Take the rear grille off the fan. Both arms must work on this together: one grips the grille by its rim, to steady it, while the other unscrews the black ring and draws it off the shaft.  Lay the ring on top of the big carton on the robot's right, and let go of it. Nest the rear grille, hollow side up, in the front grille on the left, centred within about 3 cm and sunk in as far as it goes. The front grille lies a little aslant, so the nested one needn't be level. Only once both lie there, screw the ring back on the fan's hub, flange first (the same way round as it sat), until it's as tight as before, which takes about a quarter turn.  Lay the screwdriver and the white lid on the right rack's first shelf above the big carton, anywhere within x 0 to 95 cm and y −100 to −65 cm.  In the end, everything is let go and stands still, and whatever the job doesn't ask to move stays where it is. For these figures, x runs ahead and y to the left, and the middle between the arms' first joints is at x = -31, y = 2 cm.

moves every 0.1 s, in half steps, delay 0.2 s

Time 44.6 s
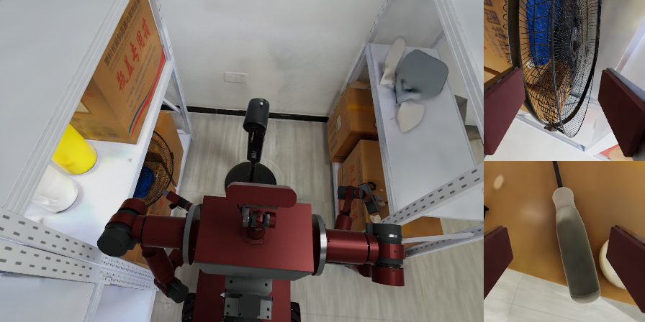C563 R693857374563577511517500401066e616803295 L412832375422533553462408501052e433799267

R521518490497494512500
R521518492497494512500e499498514
R514512495499498508500e484496520
R508514499
R510518501
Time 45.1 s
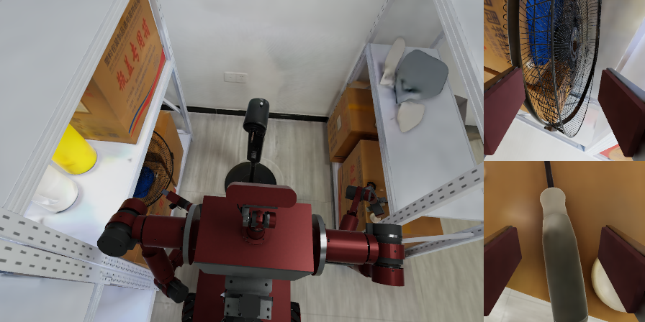C563 R698861372555582512521500402054e618803297 L412832375422533553462408501052e433799267

R512518503
R512514503e482496522
R506508501e472496523
R502508502
R506512501
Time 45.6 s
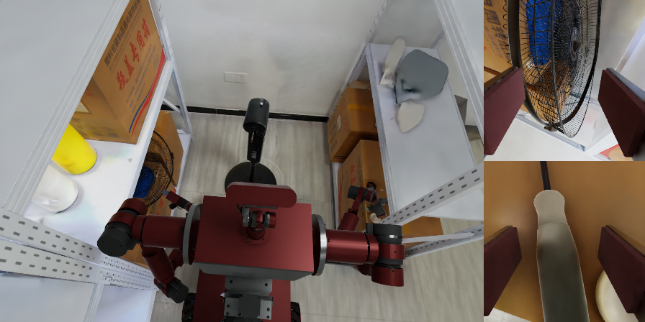C563 R700865373555583512521500402054e616802300 L412832375422533553462408501052e433799267

R506508501
R504506502e487496515
R504506502e483496518
R502506500
R502504502
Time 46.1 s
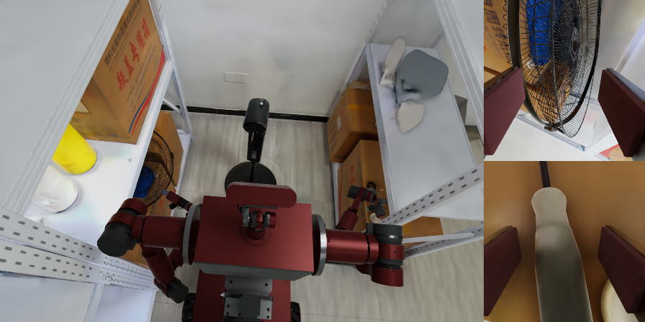C563 R702867373555582512521500402054e614802302 L412832375422533553462408501052e433799267

R502502500500500500460
R500500500500500500460
R500498500500500500470
R500500500500500500471
R500500500500500500471
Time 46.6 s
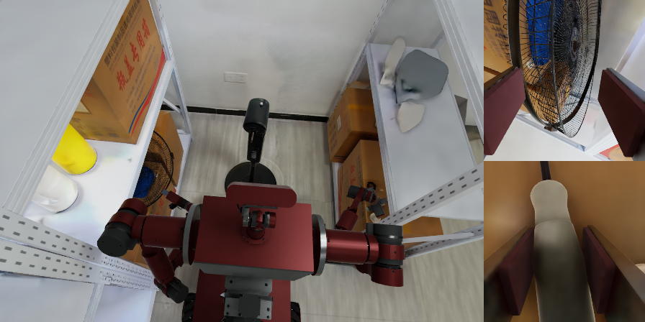C563 R701868373555583512521500402030e613801303 L412832375422533553462408501052e433799267

R498494500
R498488500
R494478499e477498510
R490468497e471496511
R492480499
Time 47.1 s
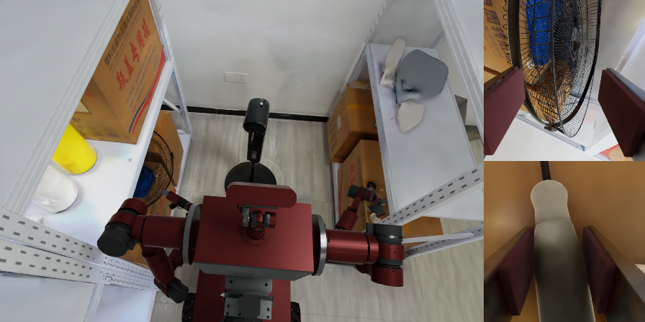C563 R701866373555583512521500402030e613801303 L412832375422533553462408501052e433799267

R498496500
hold
hold
R463474511500498500490
R426448521
R418442523500498502490
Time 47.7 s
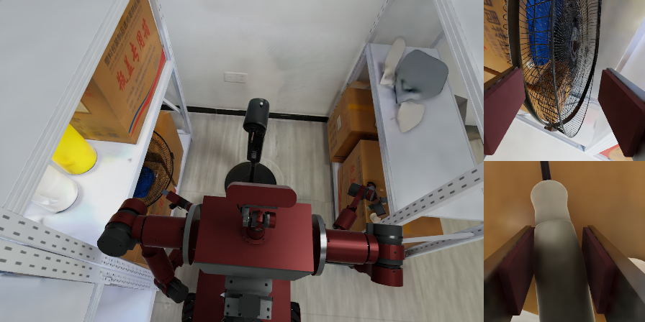C563 R697861373555583511521500402030e607801305 L412832375422533553462408501052e433799267

R420444521
R422442523500496500490
R422442523
R422438523500498502490
R424436525500496502490
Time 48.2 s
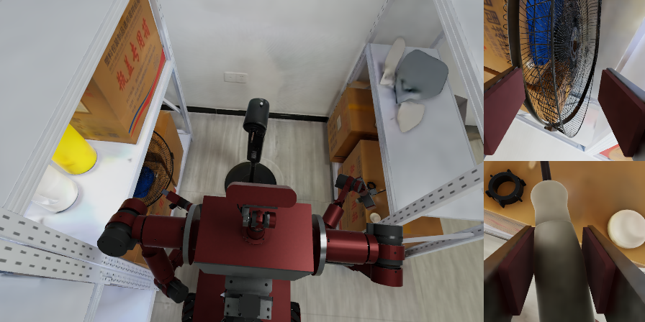C563 R678846379554583513523500403030e594799307 L412832375422533553462408501052e433799267

R424434525
R426432525502498502490
R430428526502496502490
R432428526
R436426526500496502490
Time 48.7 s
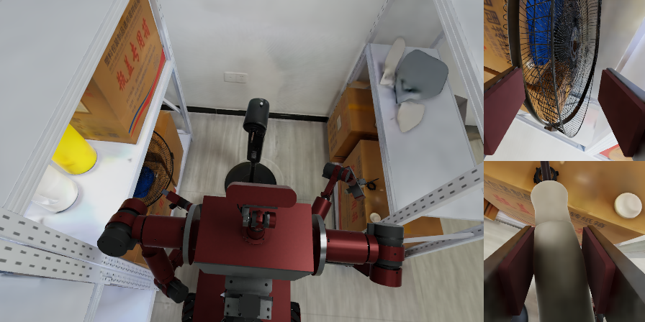C563 R656826386553584515526501404030e580793314 L412832375422533553462408501052e433799267

R442422525
R448416527500496502490
R452412528500494502490
R466408527500496502490
R476404526500496502490
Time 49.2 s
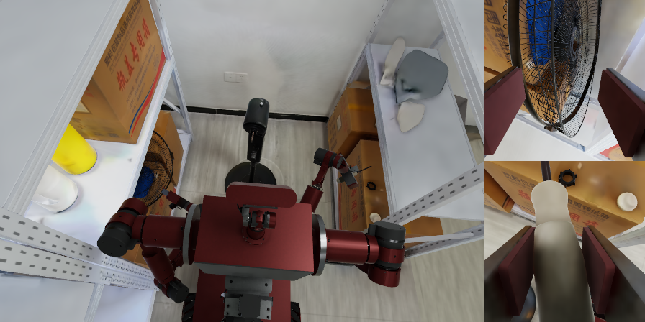C563 R641804393551584517530500405030e573784325 L412832375422533553462408501052e433799267

R494404527502494502490
R512404525502494502490e531464574
R536408521502496502490e553466580
R554414517502494500490
R568424514500496500490
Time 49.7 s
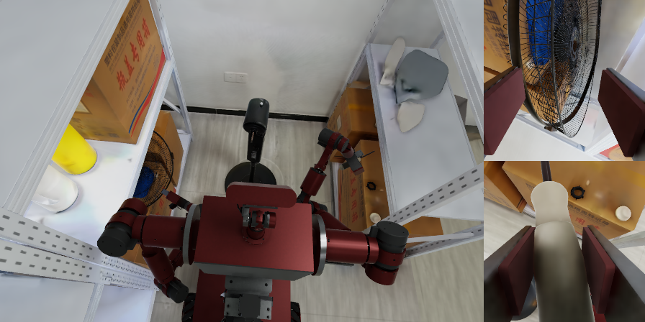C563 R641779399549585519535501407030e576774343 L412832375422533553462408501052e433799267

R575432511500496502490
R545462506e566488538
R512488501e539506509
hold
hold
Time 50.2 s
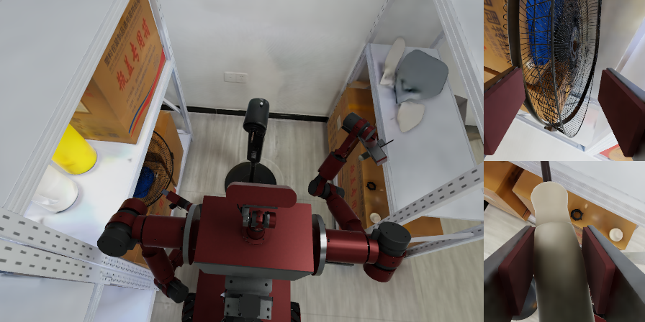C563 R654766401547586521538502408030e591768357 L412832375422533553462408501052e433799267

hold
R540510498500510498490e520504504
R636536492498534496490e575508511
R734560469495556494490e634508514
R782566437497566492490e665504507
R758554419499558492490e656498494
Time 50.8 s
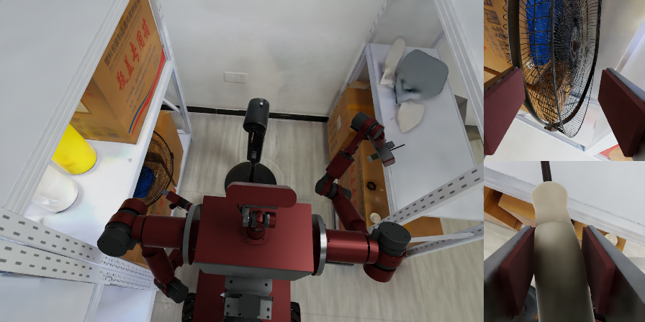C563 R681773399553584508516500401030e604769358 L412832375422533553462408501052e433799267

R667536435500536496490e604496491
R568514472502514498490e542498494
R512502495
hold
hold
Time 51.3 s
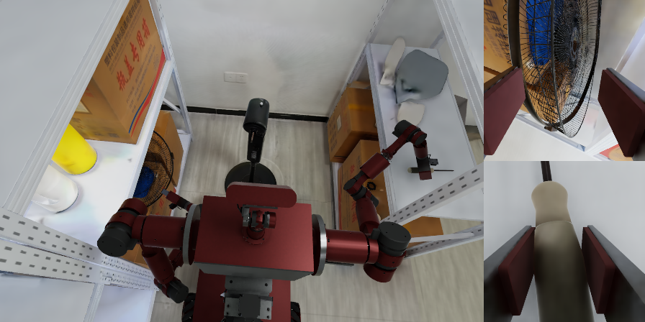C563 R718781387556583492486500401030e628769358 L412832375422533553462408501052e433799267

hold
R500502500
R500506500
R502506500
R502506500
R500506500
R500506500
R500504500
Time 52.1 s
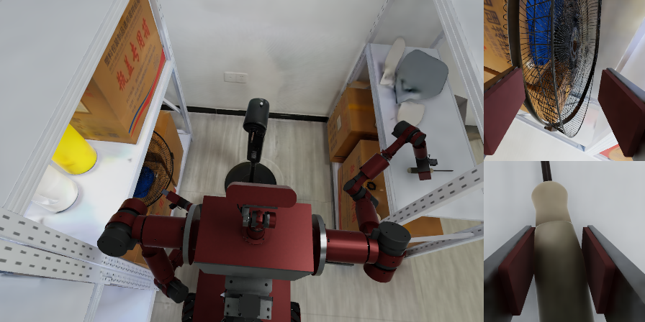C563 R718782387556582492486500401030e628769357 L412832375422533553462408501052e433799267

R500506500
R500506500
R502506500
R502506500
R500506500
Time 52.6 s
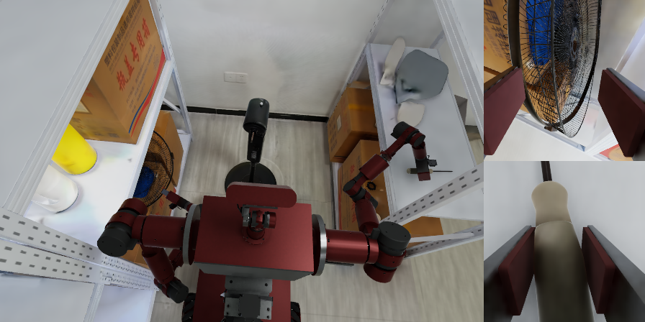C563 R719784387556582493486500401030e628770356 L412832375422533553462408501052e433799267

R500506500e509506493
R500506500e509506493
R502506500
R502506500
R500500500
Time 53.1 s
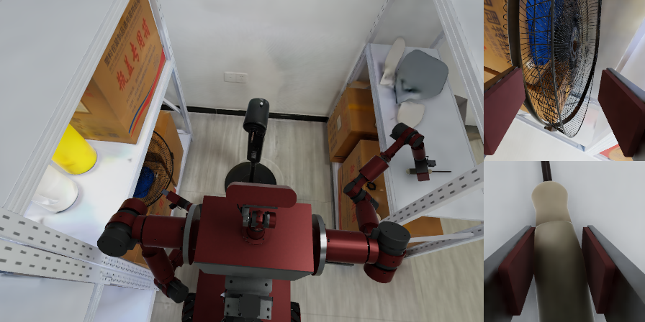C563 R719785387557582493487501401030e628771355 L412832375422533553462408501052e433799267

R500500500
hold
R500500500
R498498500
hold
R500498500500500500516
R500498500500500500516
R500498500500500500509
hold
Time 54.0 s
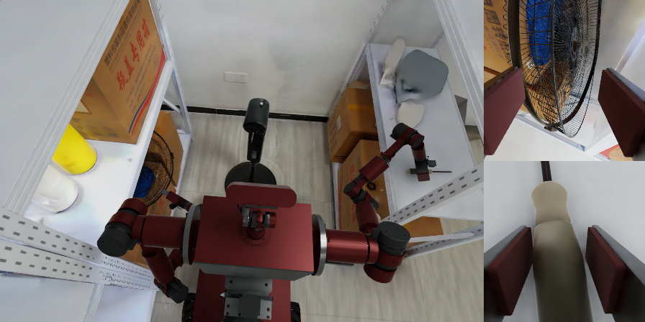C563 R719785387556582493486501401046e629771355 L412832375422533553462408501052e433799267

R490490501
R480482502
R472472504
R466464505
R461460508500500500524
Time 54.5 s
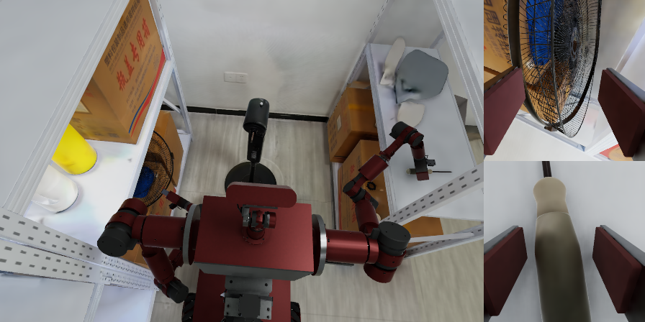C563 R715782387556583493486500401046e627770357 L412832375422533553462408501052e433799267

R457456508500500500524
R474474504
R494494501
hold
hold
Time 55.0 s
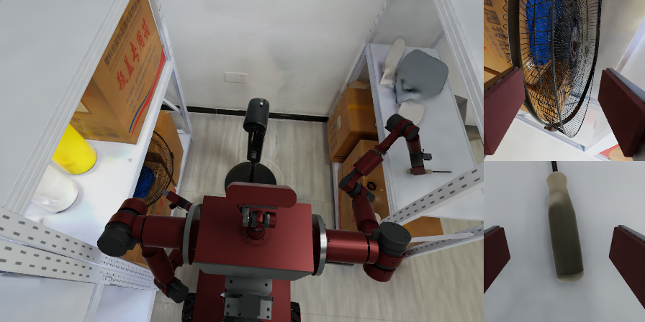C563 R707773389556582493487501401070e622767360 L412832375422533553462408501052e433799267

R489502507500500498500e492504497
R456506522497502490500e465516491
R411510538494504482500e434526484
R370514552494502476500e407534474
R344510552499502470500e394536463
R328504549505498467500e389534454
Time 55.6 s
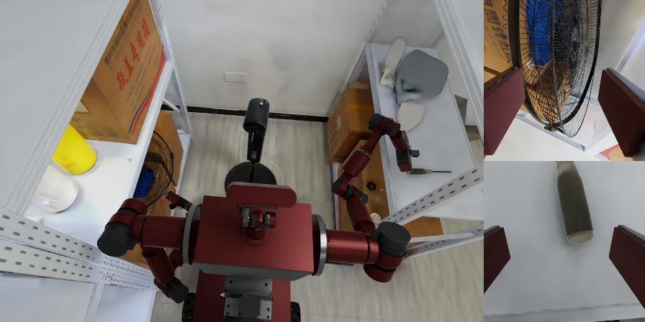C563 R690775396566575489483500401070e610772356 L412832375422533553462408501052e433799267

R323500544509494469500e391526449
R336494533516494473500e403518450
R369492520514494479500e426512458
R418494509509494489500e458506474
R468496503e485502489
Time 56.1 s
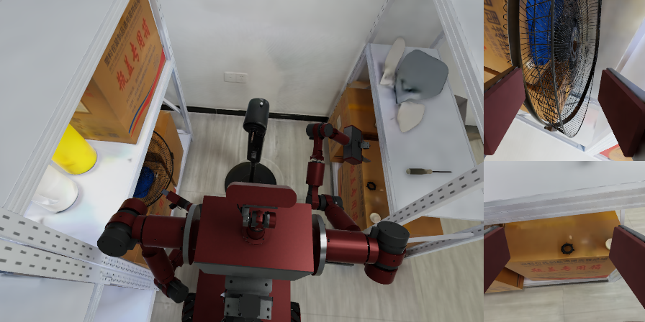C563 R648774406583555498488515402070e587778345 L412832375422533553462408501052e433799267

R494498501
R500500500
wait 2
R516526497498504502500e510506497
R557594487495512512500e533520489
R605676461492524523500e562536478
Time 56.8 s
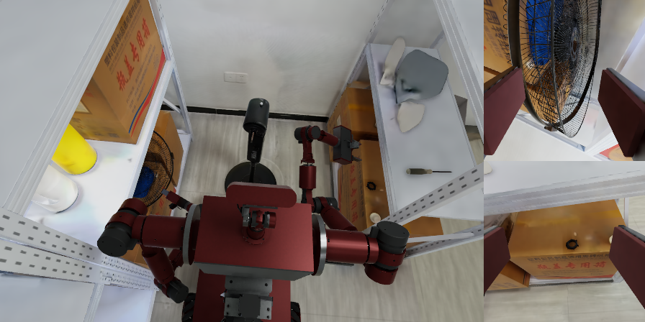C563 R645776406584554499488516402070e586781341 L412832375422533553462408501052e433799267

R639734419493540531500e587546466
R650758374495550535500e604550455
R639748343499556534500e608546446
R614708335502558528500e600536445
R584652356504550520500e580526453
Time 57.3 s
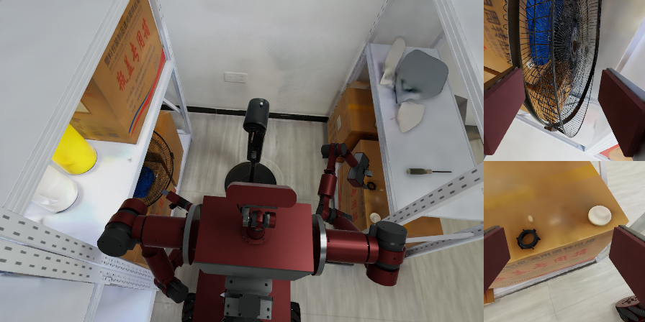C563 R678836381558575469449504414070e604789334 L412832375422533553462408501052e433799267

R548586407503530510500e549514468
R517532464500512504500e519506486
R503506494
hold
hold
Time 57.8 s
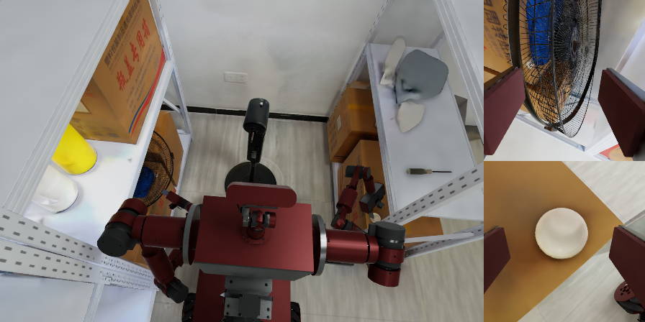C563 R690857360542580458429500430070e618794326 L412832375422533553462408501052e433799267

hold
R503510494500500500508
R507520489500500500508
R509522487
R507514491
R507514491
R509518491
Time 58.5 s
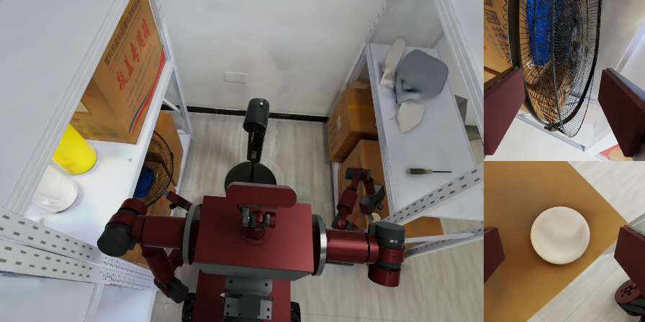C563 R692861359542581458429500430078e619795325 L412832375422533553462408501052e433799267

R509518491
R507516491
R505508493
R506508495
R506512495
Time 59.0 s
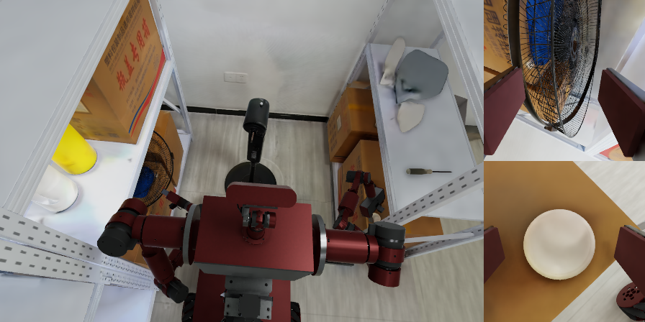C563 R694865357542581458429500430078e620795324 L412832375422533553462408501052e433799267

R504508496
R504506496
R504506496
R504504498
R504504498
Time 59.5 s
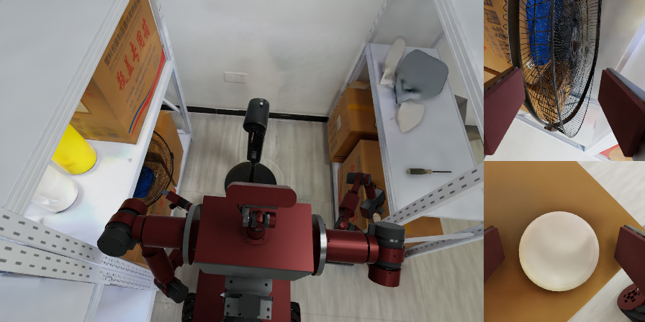C563 R695867356542581458429500430078e621795323 L412832375422533553462408501052e433799267

R502502498500500500460
R500500500500500500460
R500500500500500500460
R500500500500500500460
R500500500500500500460
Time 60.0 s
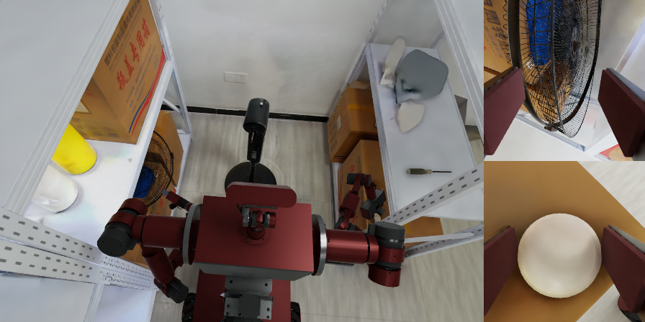C563 R695868355542581458429500430056e621795323 L412832375422533553462408501052e433799267

R498494502
R498488502
R494478505
R493468507
R496480504
R498496502
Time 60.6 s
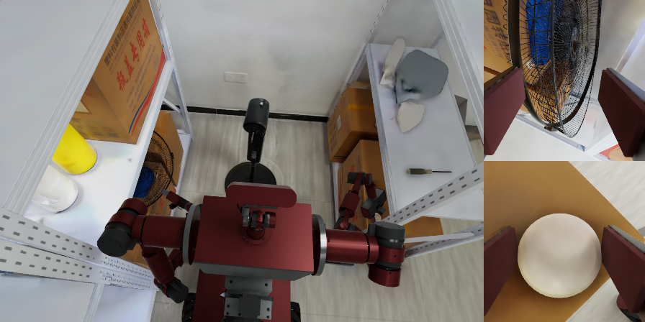C563 R694863356541581458429500430056e620795323 L412832375422533553462408501052e433799267

hold
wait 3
R479474532502492500490
R455446564502486500490
R448438573502486500490
R450438573502484500490
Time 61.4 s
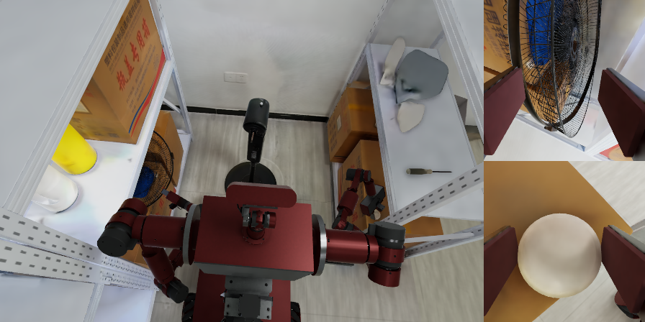C563 R690857363544581460432500426056e617794326 L412832375422533553462408501052e433799267

R452436572502484500490
R452434570502484502490
R454430570502482502490
R458428570502482500490
R460426568502480500490
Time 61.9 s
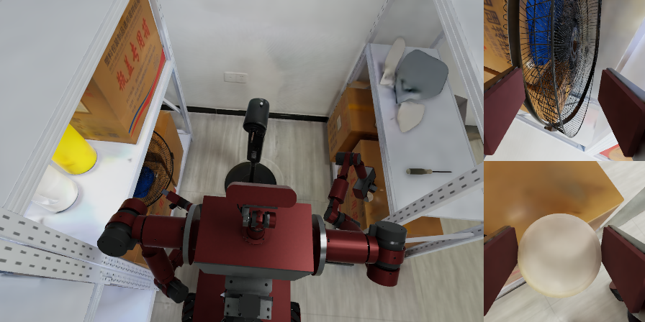C563 R677839382549582469445501417056e608789335 L412832375422533553462408501052e433799267

R462422568502480500490
R467418563502480500490
R471414563502478502490
R477412558502476502490
R483408554504476500490
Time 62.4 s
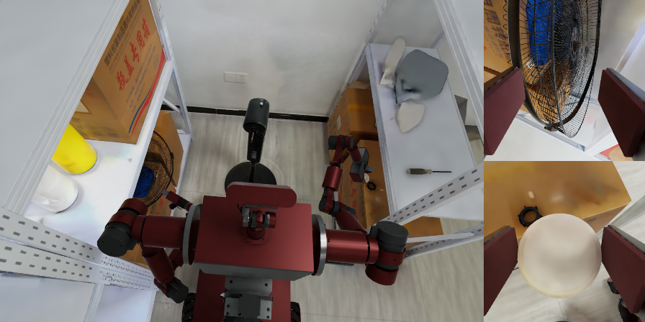C563 R667818400553582480463502407056e603782345 L412832375422533553462408501052e433799267

R490404547504474500490
R498400542502472500490
R511400531502472500490
R520398522504472502490
R531400511504472502490
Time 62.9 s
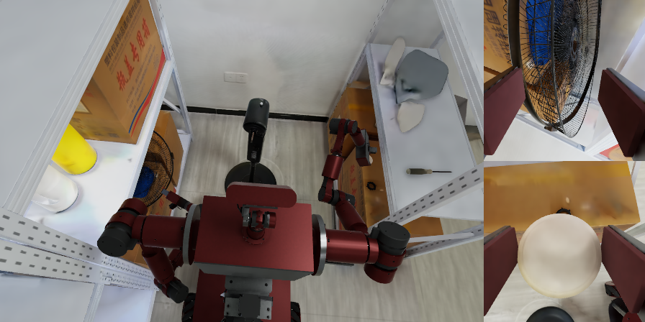C563 R665791411556582496489503401056e603774354 L412832375422533553462408501052e433799267

R540402502504472500490
R524446500502486500490
R506486499
hold
hold
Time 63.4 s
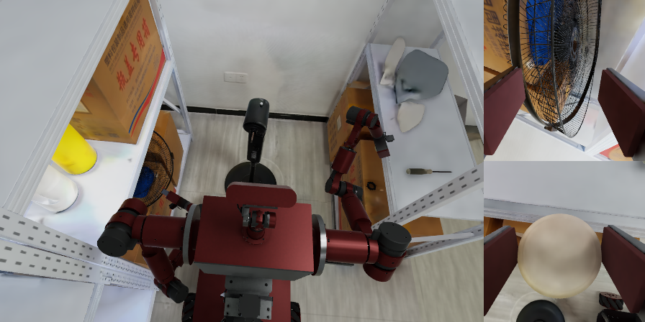C563 R672773413556583508506505400056e611768360 L412832375422533553462408501052e433799267

hold
R549512506498498498490e528502500
R656536510493498495490e594500498
R731550502491498493490e638496492
R694536487493500493490e615494488
R581514489e549498492
R516500497
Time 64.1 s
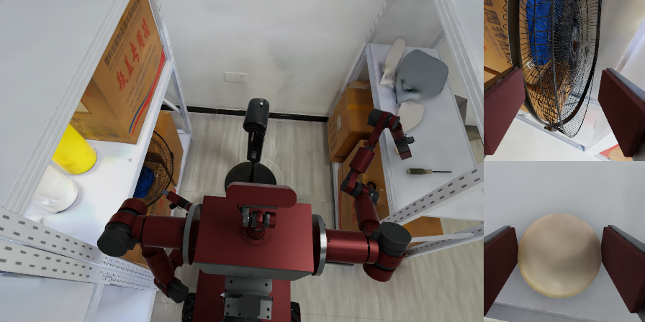C563 R709781413559581504507500400056e626768359 L412832375422533553462408501052e433799267

R500500500
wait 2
R502502500
R502504500
R500506500
R500508500
R502506500
R502506500
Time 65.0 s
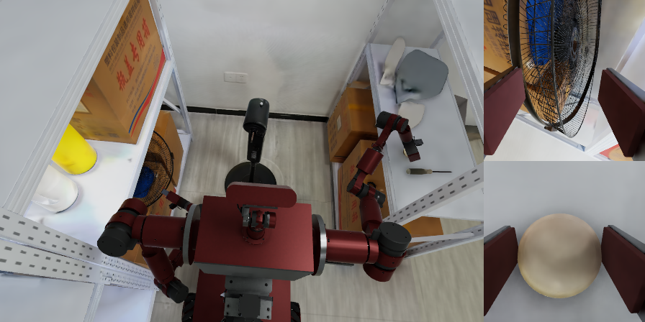C563 R711782413560580504508500400056e631768358 L412832375422533553462408501052e433799267

R500506500
R500506500
R502506502
R500506500
R500506500
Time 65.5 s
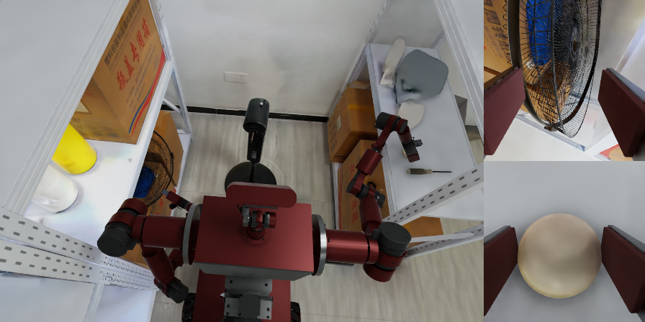C563 R711784413560580504508499400056e631769357 L412832375422533553462408501052e433799267

R502508500
R502508500
R500506500
R500500500
hold
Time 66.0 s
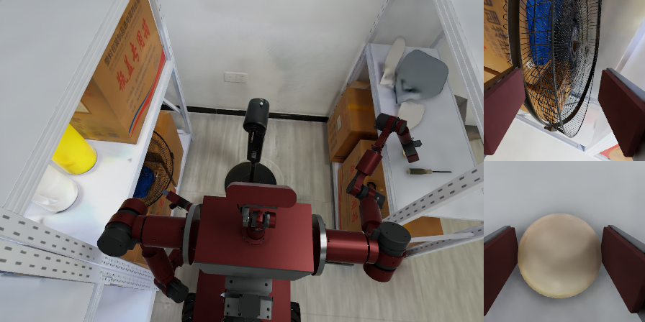C563 R711785413560580505508500400056e631769357 L412832375422533553462408501052e433799267

hold
hold
R500500500500500500516
R500498500500500500516
R500498500500500500508
hold
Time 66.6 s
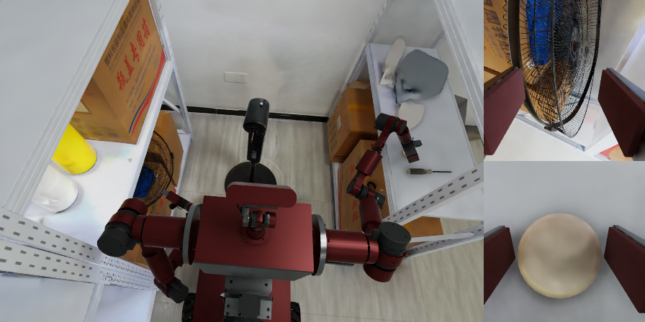C563 R711785413560580504508500400073e631769357 L412832375422533553462408501052e433799267

R492490499
R482480498
R472470498
R466464499
R460460498
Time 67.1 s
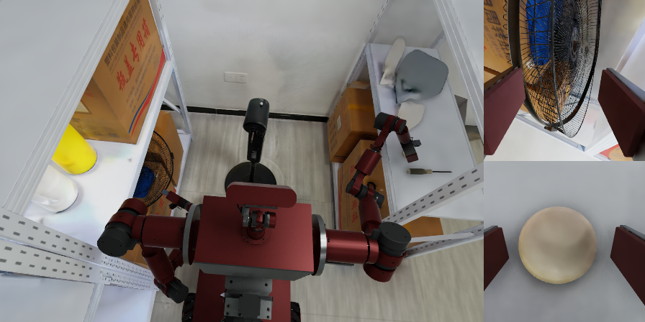C563 R708782412559580504507499400072e629769358 L412832375422533553462408501052e433799267

R455456496
R474474498
R494492501
hold
hold
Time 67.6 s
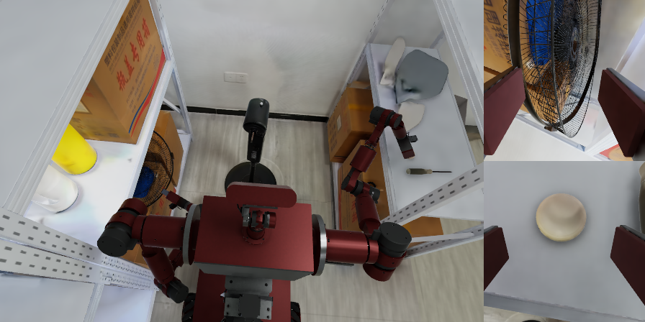C563 R700774412559580505508500400072e622767360 L412832375422533553462408501052e433799267

R476506520500496496500e478504500
R412516568497482486500e420512499
R333518613496466474500e359514490
R281510630501456470500e329512477
R271500617506456475500e341502468
R336494573505470486500e395496473
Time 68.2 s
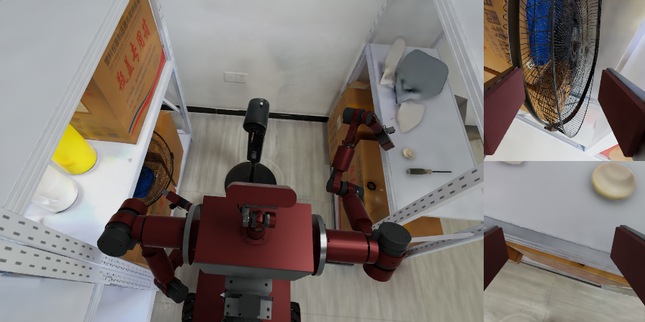C563 R669776433570569518528496404072e605768359 L412832375422533553462408501052e433799267

R432496526501488494500e459498488
R488500503
hold
hold
hold
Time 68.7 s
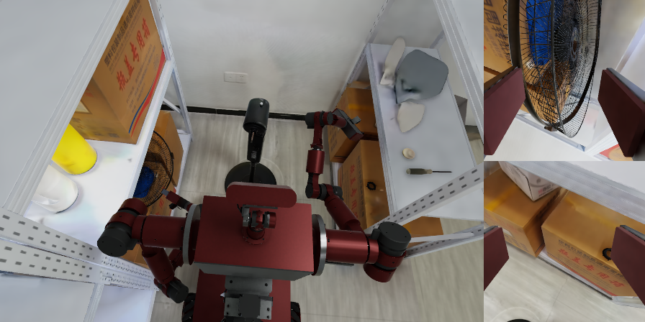C563 R648776442571564528541495409072e589771353 L412832375422533553462408501052e433799267

R528554494497502506500e517514492
R595690465492514523500e559552469
R664820403489530539500e603586437
R613710420492520525500e570556454
R616702385496526522500e577554441
R648756332501540530500e601566417
R598654377497526516500e566540446
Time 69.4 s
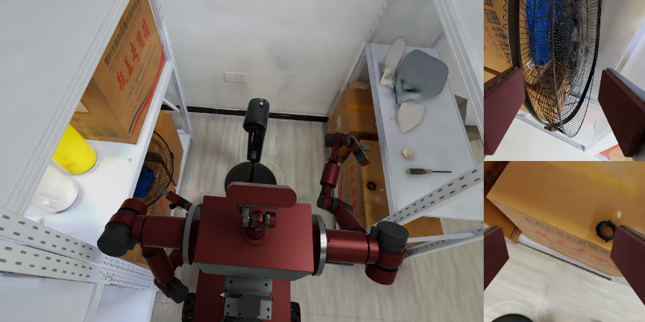C563 R678833424557581514523500403072e604783344 L412832375422533553462408501052e433799267

R548568433499514506500e532518471
R525536466501508506500e519508484
R509510487
hold
hold
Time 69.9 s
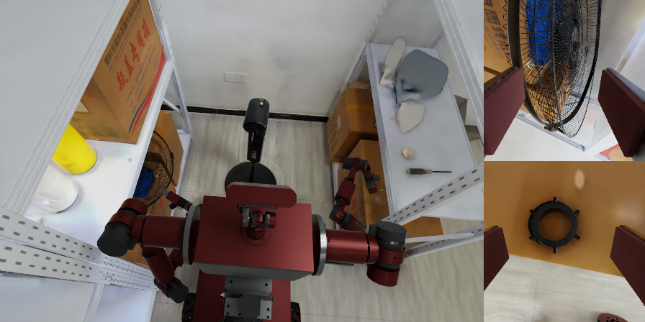C563 R693858402550587503508499400072e616790334 L412832375422533553462408501052e433799267

hold
R506510503
R511520507
R513522507
R508516503
R508512501
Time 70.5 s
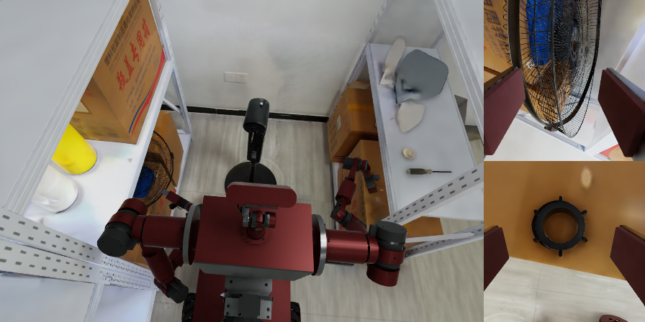C563 R695861404550587504508500400072e618790335 L412832375422533553462408501052e433799267

R510516501
R510518501
R508514501
R508512499
R508512501
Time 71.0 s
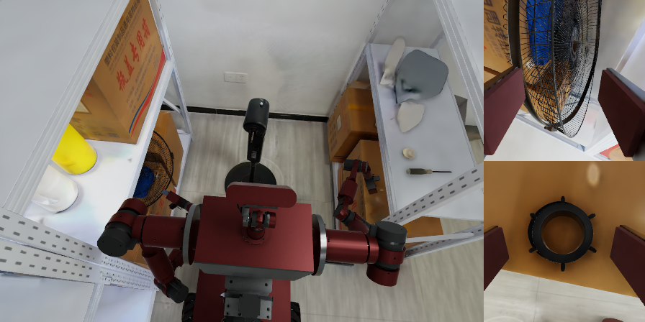C563 R697866404550587504508500400072e621789335 L412832375422533553462408501052e433799267

R506508501
R506506499
R504508500
R504506500
R502502502
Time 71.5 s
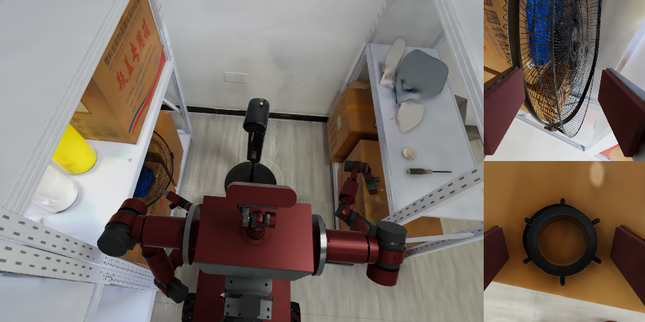C563 R698868404550587504508500400072e622788336 L412832375422533553462408501052e433799267

R502502500500502498460
R502500500500500498460
R500500500500500500460
R500500500500500500460
R500500500500500500460
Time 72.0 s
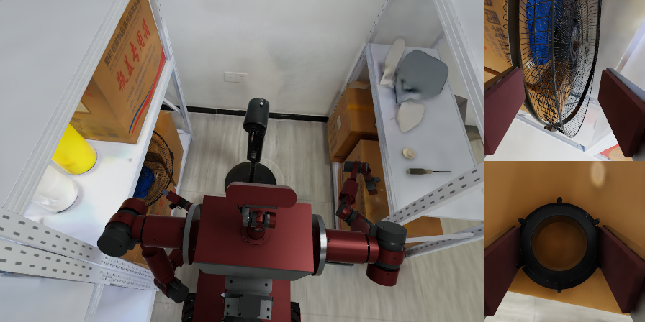C563 R699869404550586504508499400050e623788336 L412832375422533553462408501052e433799267

R498494500
R496488500
R494478499
R492468501
R494480501
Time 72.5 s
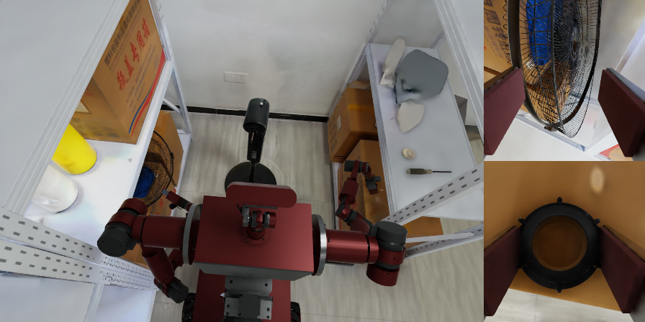C563 R699865405551586504508500400050e622788336 L412832375422533553462408501052e433799267

R498496500
hold
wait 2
R500500498500496498490e495504494
R500496498497488490490e486512483
R494490499494478478490e475520468
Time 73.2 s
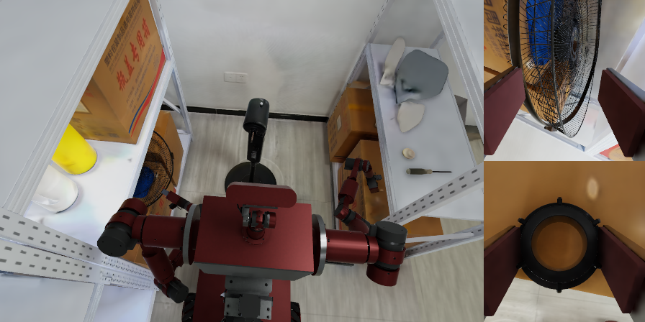C563 R698863404551586504509499400050e619790334 L412832375422533553462408501052e433799267

R486482505491466469490e462528453
R471474511489456461490e453532440
R447464519486446455490e443534425
R414456530484438453490e436532411
R375450537486432453490e429528402
